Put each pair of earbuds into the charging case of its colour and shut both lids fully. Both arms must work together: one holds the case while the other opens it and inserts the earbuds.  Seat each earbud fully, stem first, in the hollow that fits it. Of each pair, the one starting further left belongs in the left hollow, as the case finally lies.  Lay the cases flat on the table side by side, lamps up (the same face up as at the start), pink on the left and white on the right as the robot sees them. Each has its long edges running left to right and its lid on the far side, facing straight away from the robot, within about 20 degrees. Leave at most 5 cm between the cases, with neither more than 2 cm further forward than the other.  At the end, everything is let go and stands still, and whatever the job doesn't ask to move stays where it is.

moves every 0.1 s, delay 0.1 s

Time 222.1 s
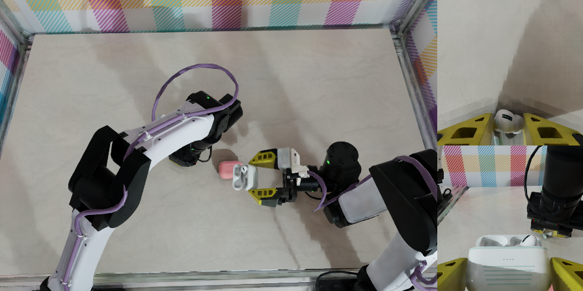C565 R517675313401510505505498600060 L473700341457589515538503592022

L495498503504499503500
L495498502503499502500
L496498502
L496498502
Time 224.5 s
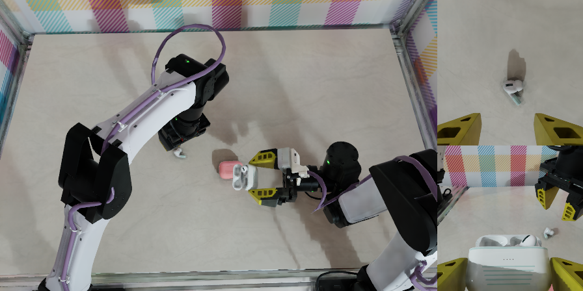C565 R517675313401510505505498600060 L475686342477597497580521556039

L496480494488527487500
L496480494489527486500
L496479494491527485500
L497479494492527484500
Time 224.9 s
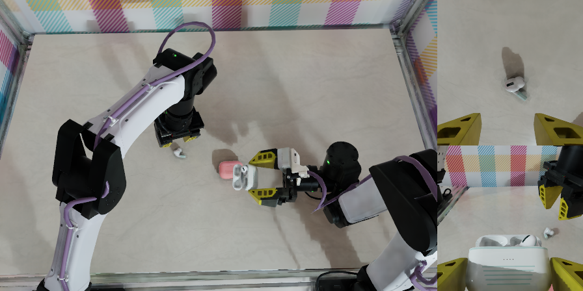C565 R517675313401510505505498600060 L474687342486598489593517534039

L497479493494527483500
L498479494495527482500
L499479496497527481500
L501479499499527480500
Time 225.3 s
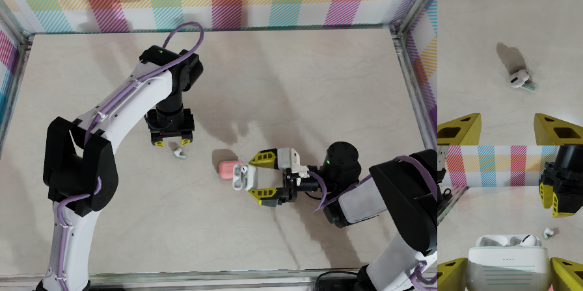C565 R517675313401510505505498600060 L472687341496598482599506511039

L502480499501520484500
L504479499502514488500
L505479499503508492500
L504478499503505494500
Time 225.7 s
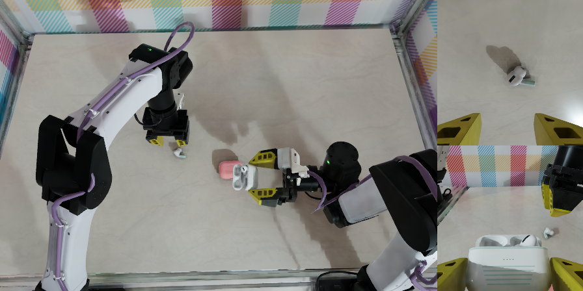C565 R517675313401510505505498600060 L472688341503598479600495495039

L503478499503503495500
L503478499503503495500
L502480499503502496500
L501486499502501497500
